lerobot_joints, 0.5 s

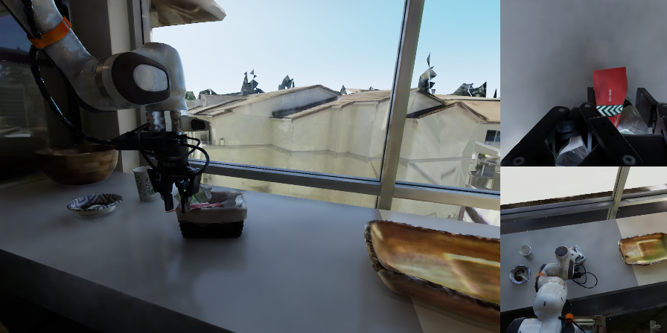R joints -5 -20 -1 -159 -10 141 -5, 372 -55 110, 0 -9 -100, -10 99 -9, 45. Camera -4 -470 333, 84 50 -22, 51 -86 2
{"j1.pos": -5.2, "j2.pos": -19.5, "j3.pos": -1.1, "j4.pos": -158.8, "j5.pos": -10.1, "j6.pos": 140.6, "j7.pos": -4.7, "grip.pos": 51}

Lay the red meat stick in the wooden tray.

{"j1.pos": -6.0, "j2.pos": -16.8, "j3.pos": -1.4, "j4.pos": -158.9, "j5.pos": -10.9, "j6.pos": 144.3, "j7.pos": -4.0, "grip.pos": 52}
